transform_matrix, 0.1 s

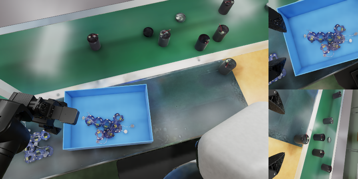R 268 -451 218, 75 30 -59, 36 -93 -2, 92. L 359 402 180, -1 -7 -100, -89 45 -3, 63. Camera 139 166 966, 33 -8 -94, -25 -97 0
right matrix: 0.558 0.359 0.748 0.268 0.201 -0.933 0.298 -0.451 0.805 -0.015 -0.593 0.218; gripper: 0.092
left matrix: -0.453 -0.891 -0.006 0.359 -0.889 0.452 -0.073 0.402 0.068 -0.028 -0.997 0.180; gripper: 0.063

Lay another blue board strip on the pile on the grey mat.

left matrix: -0.453 -0.891 -0.004 0.362 -0.889 0.453 -0.074 0.398 0.067 -0.029 -0.997 0.170; gripper: 0.064
